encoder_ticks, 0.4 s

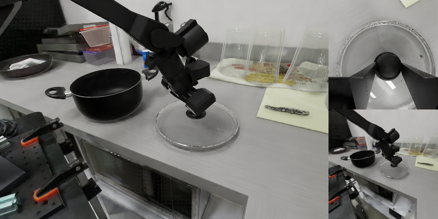R joints -35 129 94 -27 0 0, 435 -308 65, 39 -27 -88, -58 -82 -1, 41. Camera -6 -473 359, 72 44 -54, 48 -87 -7
1645,3515,3115,1743,2044,2049,41

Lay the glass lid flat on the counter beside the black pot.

1644,3523,3106,1758,2039,2043,0
